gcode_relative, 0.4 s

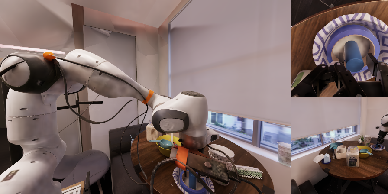R 535 -219 55, 17 12 -98, -55 83 0, 42. Camera 216 -455 401, 43 90 -7, 90 -44 -2

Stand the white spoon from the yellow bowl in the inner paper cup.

G91 G1 X4.9 Y10.5 Z39.0 A-0.3 B0.2 C0.6 S37.2
